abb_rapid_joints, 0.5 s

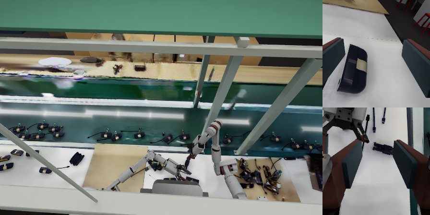R joints 152 -95 -103 -98 44 147 -33, 390 -118 251, 4 23 -97, 100 -9 2, 37. L joints -102 -91 140 -101 -68 71 41, 290 -134 92, -36 -86 -35, -92 25 31, 65. Camera -102 39 1289, 65 4 -76, 6 -100 0
T_ROB_R: MoveAbsJ [152.4,-95.4,-103.4,-98.1,44.2,147.1,-33.1], vmax, fine, tool0;
T_ROB_R: g_MoveTo 36.7;
T_ROB_L: MoveAbsJ [-101.9,-91.4,140.0,-100.8,-67.7,71.2,40.7], vmax, fine, tool0;
T_ROB_L: g_MoveTo 65.2;

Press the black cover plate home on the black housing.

T_ROB_R: MoveAbsJ [152.0,-95.5,-103.5,-98.3,44.2,146.8,-33.1], vmax, fine, tool0;
T_ROB_R: g_MoveTo 38.3;
T_ROB_L: MoveAbsJ [-103.1,-90.5,139.5,-104.2,-68.1,72.3,37.8], vmax, fine, tool0;
T_ROB_L: g_MoveTo 65.4;
